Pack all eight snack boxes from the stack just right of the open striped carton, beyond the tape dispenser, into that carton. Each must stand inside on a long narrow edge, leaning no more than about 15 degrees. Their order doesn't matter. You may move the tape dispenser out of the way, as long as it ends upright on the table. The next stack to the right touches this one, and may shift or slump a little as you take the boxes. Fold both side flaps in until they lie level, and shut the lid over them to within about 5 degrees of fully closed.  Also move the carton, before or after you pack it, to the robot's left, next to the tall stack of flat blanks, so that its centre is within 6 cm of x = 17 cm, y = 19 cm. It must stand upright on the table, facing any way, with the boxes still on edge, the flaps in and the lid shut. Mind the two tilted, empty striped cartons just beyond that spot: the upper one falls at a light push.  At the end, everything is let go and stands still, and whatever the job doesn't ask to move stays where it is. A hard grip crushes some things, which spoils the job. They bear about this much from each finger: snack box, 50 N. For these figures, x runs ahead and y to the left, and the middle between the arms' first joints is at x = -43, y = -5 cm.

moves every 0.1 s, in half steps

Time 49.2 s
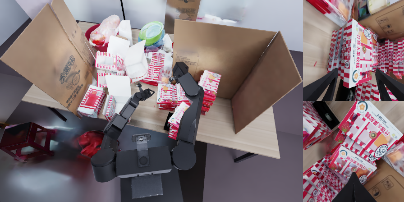C560 R547766442489599492444500583000e557696377 L497790435569551552561421497062e418774350

L514518504497498492500
L507512507499496492500
L505510507499496492500
L509512505497498494500
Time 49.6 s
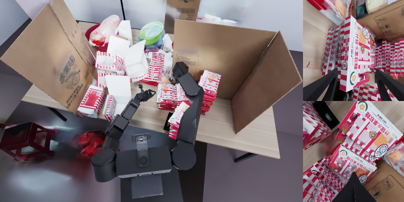C560 R547766442489599492444500583000e557696377 L500791435571548552557418498062e420776349

L509510505499498494500
L506506505
L500508504
L495506506
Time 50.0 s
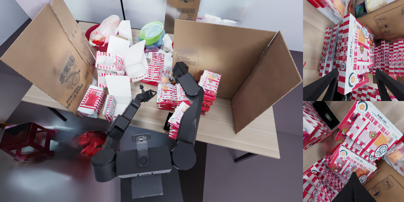C560 R547766442489599492444500583000e557696377 L501793436572546552555416498062e422777349

L496502504
L496498504
L496498504
L498500504
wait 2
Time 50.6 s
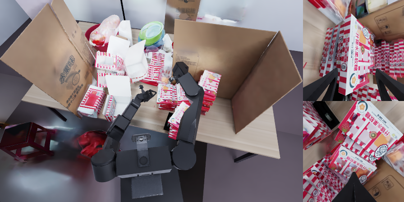C560 R547766442489599492444500583000e557696377 L501793436572546552555416499062e422777349

hold
hold
L512526503500504500500
L526552505500510500500
L526568505496508502500
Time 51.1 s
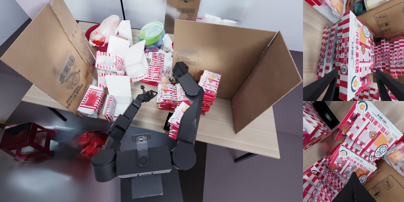C560 R547766442489599492444500583000e557696377 L504798437575544550553415495062e425777349

L526568503496506504500
L530560503498506504500
L534538500498504504500
L532512500
